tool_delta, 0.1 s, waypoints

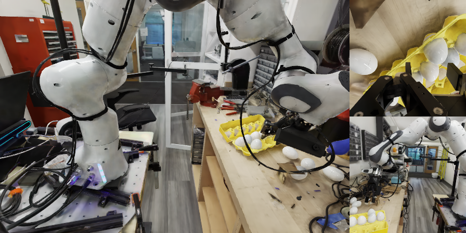R 395 373 574, -3 82 57, -92 -25 31, 55. Camera 467, 1 44 90, 100 -2 0

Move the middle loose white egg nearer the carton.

R508479470503521542499
